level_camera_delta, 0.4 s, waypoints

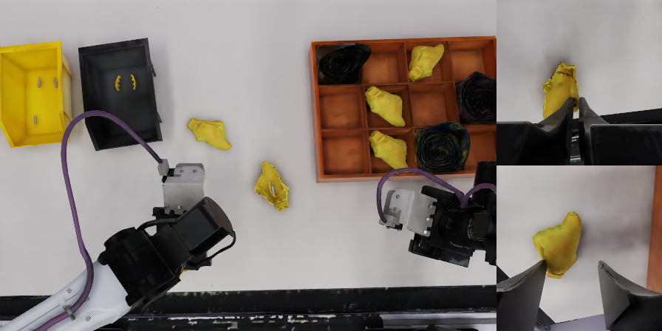R 341 829 49, -16 98 12, 25 -7 96, 59. L -90 796 24, 11 94 33, 99 -10 -3, 7. Camera 863, 0 98 19, 100 0 0

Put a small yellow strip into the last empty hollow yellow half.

R502504493500500498501 L489511491498499505493
